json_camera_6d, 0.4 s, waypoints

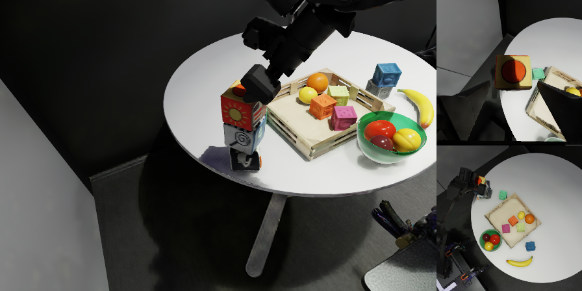R 82 -122 545, -40 38 83, 53 -65 55, 86. Camera 572, -10 -69 -72
{"arm": {"position": [0.082, -0.122, 0.545], "rotation": [-0.748, -0.661, -0.058, 0.530, -0.648, 0.548], "gripper": 0.086}}

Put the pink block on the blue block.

{"arm": {"position": [0.106, -0.128, 0.516], "rotation": [-0.749, -0.661, -0.057, 0.530, -0.648, 0.548], "gripper": 0.086}}
